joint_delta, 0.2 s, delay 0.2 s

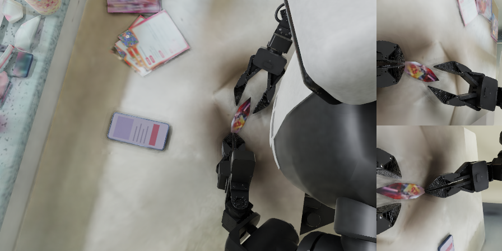R joints 52 -26 1 -112 13 -19 49, 103 -92 16, 23 82 -53, 96 -27 0, 45. L joints 38 29 -21 -121 -22 7 -47, 125 -4 12, 8 -80 -59, -99 -10 0, 0. Camera 216 171 919, 4 -20 -98, -98 -19 0

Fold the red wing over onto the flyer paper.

R493504505516503492493499
